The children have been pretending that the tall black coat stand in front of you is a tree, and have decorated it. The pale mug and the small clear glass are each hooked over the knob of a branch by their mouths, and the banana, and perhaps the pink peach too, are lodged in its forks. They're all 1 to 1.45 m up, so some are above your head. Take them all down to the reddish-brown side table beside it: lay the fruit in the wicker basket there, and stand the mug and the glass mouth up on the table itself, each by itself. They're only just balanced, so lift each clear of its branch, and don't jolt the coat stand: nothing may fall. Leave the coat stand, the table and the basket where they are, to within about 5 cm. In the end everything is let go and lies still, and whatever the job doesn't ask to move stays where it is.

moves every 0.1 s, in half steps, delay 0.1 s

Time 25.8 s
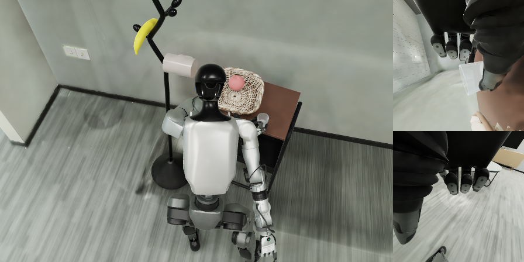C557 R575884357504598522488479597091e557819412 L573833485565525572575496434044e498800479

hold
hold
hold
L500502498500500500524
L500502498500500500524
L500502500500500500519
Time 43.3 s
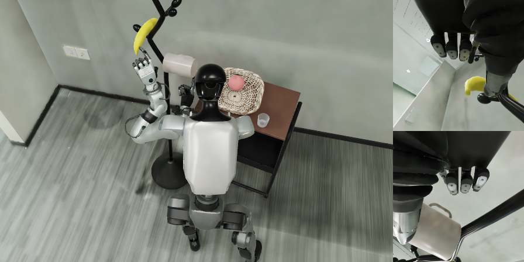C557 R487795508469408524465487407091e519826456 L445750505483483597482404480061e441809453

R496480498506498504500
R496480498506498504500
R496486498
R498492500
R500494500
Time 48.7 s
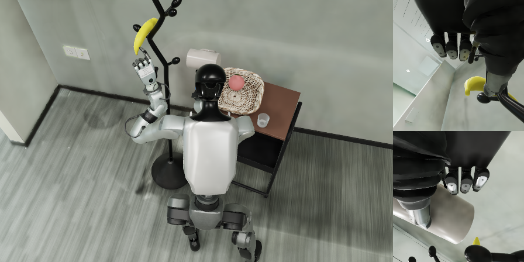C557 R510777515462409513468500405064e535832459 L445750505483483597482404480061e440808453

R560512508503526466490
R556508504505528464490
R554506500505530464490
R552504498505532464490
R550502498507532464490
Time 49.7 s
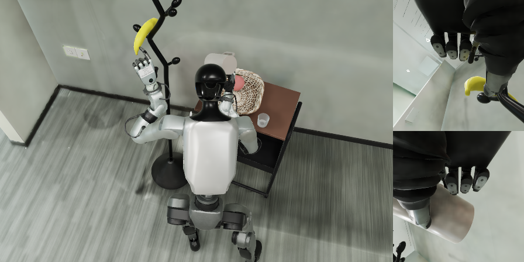C557 R528783516429439535441524423065e557833454 L445750505483483597482404480061e440808453

R533492494508520479490
R531492494508520479490
R531492494508520477490
R525490494507516484490
R523488494507514484490
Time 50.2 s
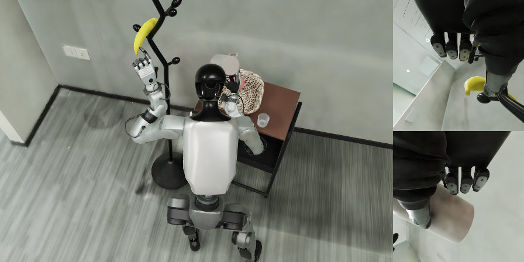C557 R532783516425451544436535431065e562831452 L445750505483483597482404480061e440808453

R523490494507516482490
R527490494507518481490
R527488494507518481490
R521488494507512486490
R515488493509508493490
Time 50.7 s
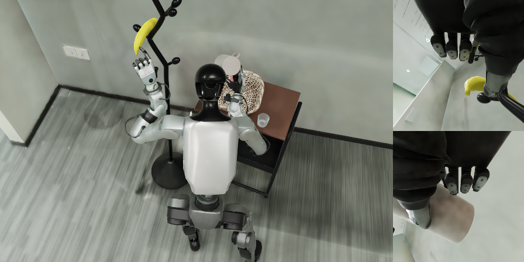C557 R536783516424460552435544438065e565830451 L445750505483483597482404480061e440808453

R511488493506504494490
R508488495506504496490
R508490495506504496490
R508490495506502496490
R508490495506502498490
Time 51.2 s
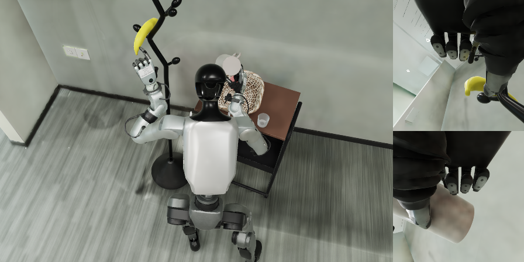C557 R536782515424460552435545439065e566830451 L445750505483483597482404480061e440808453

R504494496
hold
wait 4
R512498501501510488490 L495478514497494508500
R522496502504520474490 L488458525495488516500
R530494504507528466490 L485458545489486513500
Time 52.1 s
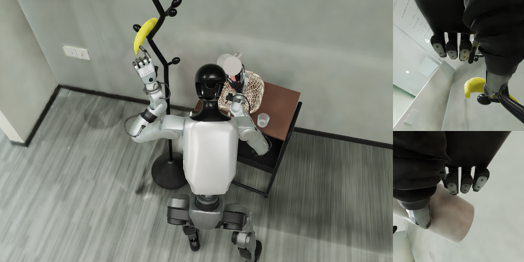C557 R538781514424464555435552444065e568829450 L445746506481482597488403480061e440806455

R532492504507530464490 L484472555484486505500
R534490505507532466490 L488484553486490501500
R536488503507532466490 L492494548490494499500
R536488505507532466490 L495500538494496500500
R536488505507532464490 L498502530
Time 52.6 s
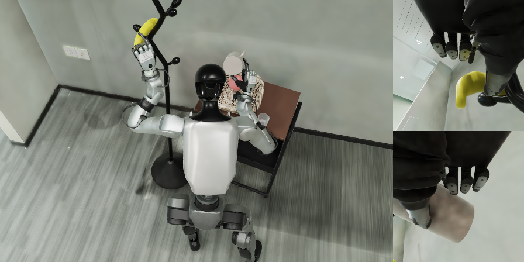C557 R543779514429478567440569459065e573825449 L443741515476489596492401486061e439800461

R538488507509534465490 L500502522
R538488507509534465490 L501500516
R539490511509534465490 L501500510
R541492513509536467490 L500500506
R543492515509536467490
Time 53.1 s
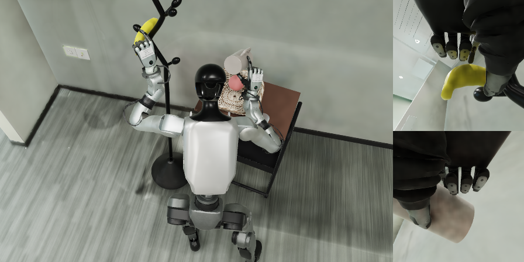C557 R548777515441491580455586476065e579821448 L443742519475490596492401488061e440800464

R545492515511536467490
R545492515511536465490 L498496500502502498460
R547492516511538465490 L498496500502502498460
R549490516511538465490 L498498500502500498468
R551490516513538467490 L498498500502500498475
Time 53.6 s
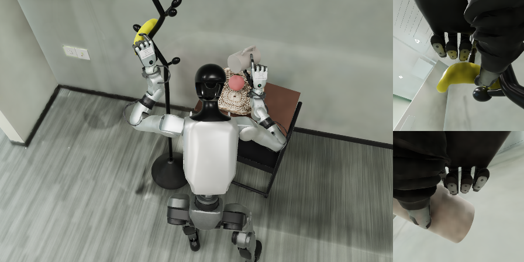C557 R554777518458500591476596489065e582816448 L444742520476490597492401488029e440800464

R551492516513538467490 L498498500500498500475e494490500
R553492514513538467490 L500500498500500500475e492488497
R553494514513536465490
R553492512513536465490
R555494512515536463490
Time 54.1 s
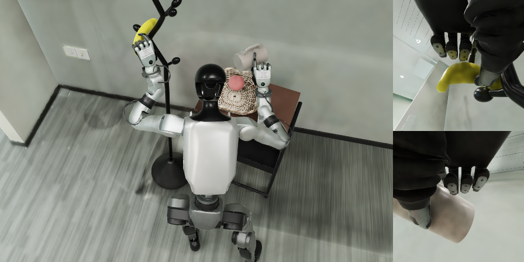C557 R560778521478502597501600498065e585812448 L443742519476489596491401487029e440799464

R555494510515536463490
R558496508515536463490
R556496506513536463490
R556498502513536463490
R558500500515536463490
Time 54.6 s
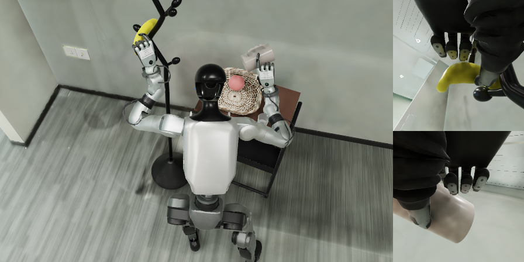C557 R568781524499499600532595501065e587809448 L443742519476490597491401487029e439799464

R558504498515534461490
R558508496513534461490
R559514492511534461490
R559514488511534459490
R559518482511532459490
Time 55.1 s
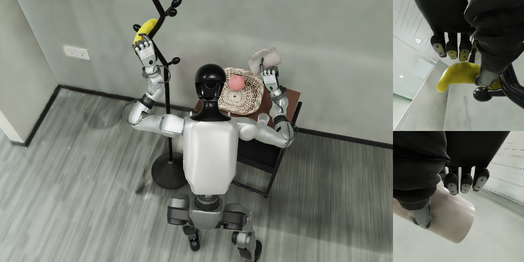C557 R577788524516493598558581496065e587808446 L443742519476490597491401487029e439799464

R558522480511532459490
R558524476509530459490
R556528474507530458490 Le494490500
R556532470505530458490 Le494490500
R557528468507530456490
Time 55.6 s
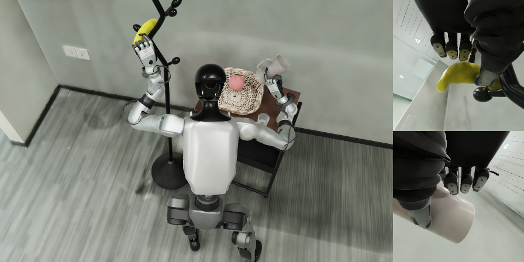C557 R584797520526486596578562488065e587808444 L443742519476490596492401487029e439798464

R555530466503528456490
R553532466501528456490
R553536464501526454490
R551532464501526458490
R540520473502520470490
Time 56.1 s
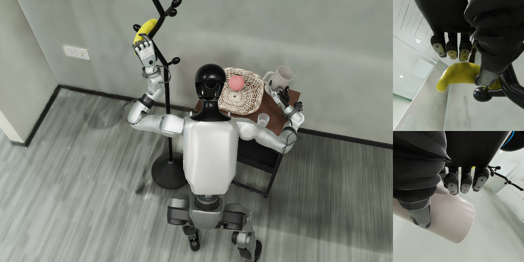C557 R592809513532480592591533475065e586809441 L443742519476490597491401487029e439798464

R532514478502516474490
R530514480502516476490
R530514480500516478490
R527512484501514480490
R523502488503512486490
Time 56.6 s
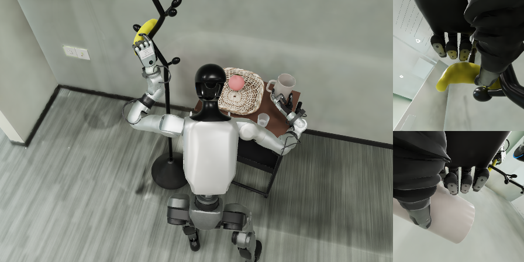C557 R596816509534478591594514469065e586810440 L443742519476490597491401487029e439798464

R521500492501512490490e510482503
R517500493497510490490e512476503
R520500496499512490490
R522498498499512490490
R522498500499510488490
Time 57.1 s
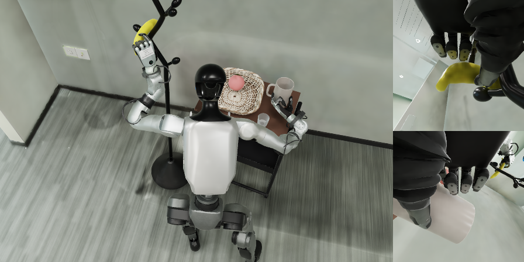C557 R597820508533481592594507467065e587808440 L443742519476490597491401487029e439798464

R518496499499510488490
R520492498503510492490
R518484497506508494490
R518482499508508495490
R518482499508508497490e506488506
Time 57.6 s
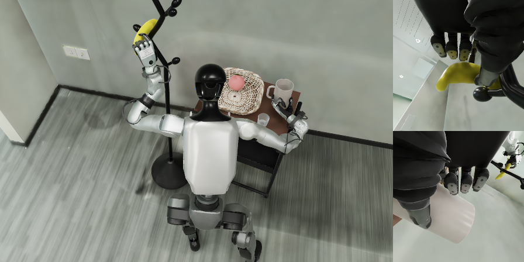C557 R597822508533484593594502467065e587807440 L443742519476490597491401487029e439798464

R520482499508510497490
R518484497508508499490
R512492497504506498490
R506496498
hold
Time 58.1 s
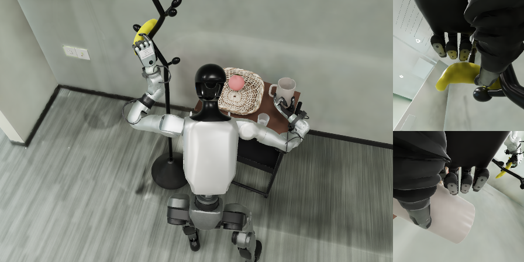C557 R599820508536480591593501464065e588806441 L443742519476490597491401487029e439798464

hold
hold
hold
hold
R500504500
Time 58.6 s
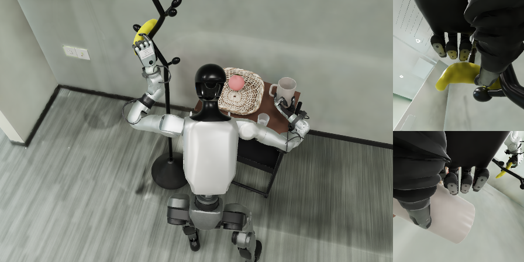C557 R599820508536480591593501463065e588806441 L443742519476490597491401487029e439798464

R500510500
R498514500
R498518498
R498518498
R498518498
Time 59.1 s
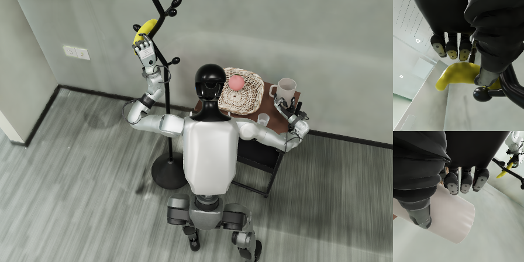C557 R599822508536479591593501463065e587808442 L443742519476490597491401487029e439798464

R498518498
R498520500
R498518500
R498520500
R496520498
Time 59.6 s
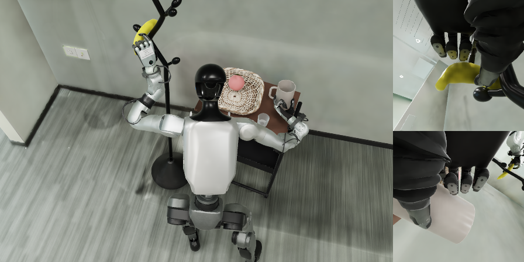C557 R600824508536478591593501463065e586811444 L443742519476490597491401487029e439798464

R496520500
R496524498
R496528498494498504490
R494526496492496503490
R492524495492496503490
